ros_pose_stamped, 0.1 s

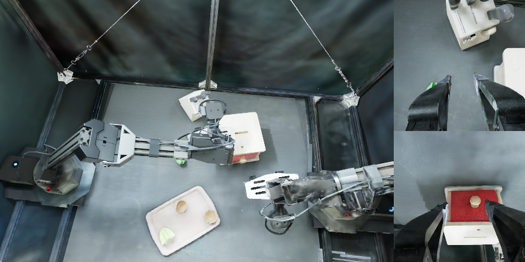R 25 -192 128, 35 6 -94, -23 97 -2, 44. L 178 8 130, 64 33 -69, 32 -94 -14, 28. Camera -199 5 940, 42 2 -91, 9 -100 2
right_pose: {position: {x: 0.0248, y: -0.1917, z: 0.1277}, orientation: {x: -0.118, y: 0.977, z: 0.010, w: 0.179}}
right_gripper: {position: 0.0445}
left_pose: {position: {x: 0.1782, y: 0.0077, z: 0.1301}, orientation: {x: -0.912, y: -0.125, z: -0.370, w: 0.129}}
left_gripper: {position: 0.0278}

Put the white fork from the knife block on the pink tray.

right_pose: {position: {x: 0.0249, y: -0.1922, z: 0.1275}, orientation: {x: -0.118, y: 0.977, z: 0.009, w: 0.179}}
right_gripper: {position: 0.0454}
left_pose: {position: {x: 0.1872, y: 0.0028, z: 0.1336}, orientation: {x: -0.890, y: -0.164, z: -0.407, w: 0.120}}
left_gripper: {position: 0.0269}
